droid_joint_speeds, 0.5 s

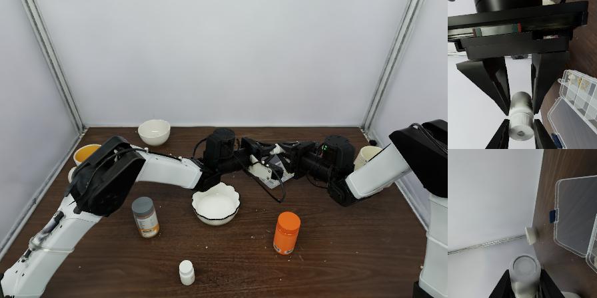R joints 21 112 45 58 -17 96, 449 -173 124, 77 62 -15, -20 1 -98, 28. L joints -48 144 103 34 12 87, 440 -140 126, 50 -86 -12, -12 7 -99, 24. Camera -193 -8 648, 78 1 -63, 1 -100 0

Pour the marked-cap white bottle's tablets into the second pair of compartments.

[0.01, 0.00, 0.00, 0.00, 0.01, 0.00, 0.29, 0.00, 0.00, 0.01, -0.02, 0.01, 0.03, 1.00]
